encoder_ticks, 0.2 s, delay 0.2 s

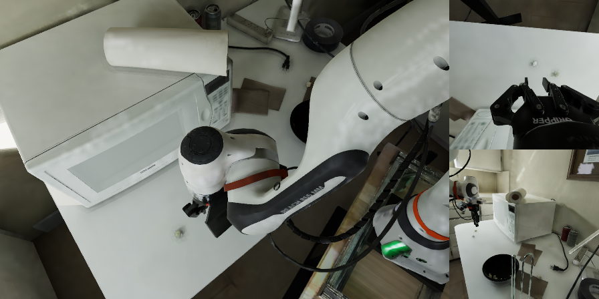R joints 14 16 17 -134 -12 150 51, 442 278 113, 1 1 -100, 19 98 1, 43. Camera 277 420 864, 28 -35 -89, -79 -61 0
2202,2234,2247,526,1912,3755,2625,43

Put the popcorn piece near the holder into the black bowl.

2267,2354,2231,664,1869,3723,2703,44
